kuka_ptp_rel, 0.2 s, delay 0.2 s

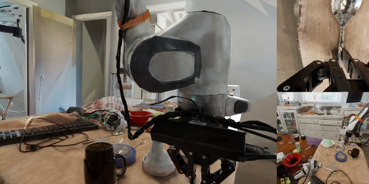R joints -26 24 4 -134 13 166 -50, 505 -201 25, 15 4 -99, -26 97 0, 12. Camera 159 -368 262, 69 72 -10, 73 -69 4

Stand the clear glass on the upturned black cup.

PTP_REL {A1 -0.14, A2 -0.05, A3 0.07, A4 -0.03, A5 0.05, A6 -0.05, A7 -0.15}
GRIP(33.6)
